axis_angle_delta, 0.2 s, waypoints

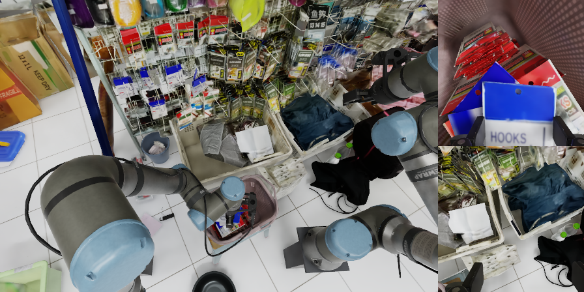R 373 -442 794, 44 0 -90, 1 -100 1, 88. L 151 -45 364, -1 -4 -100, -99 11 1, 69. Camera -112 28 1367, 51 -3 -86, -4 -100 1

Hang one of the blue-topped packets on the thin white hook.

left position: 0.1 -0.1 1.7; rotation: -0.80 -0.60 0.00 0.2; gripper: 5.4
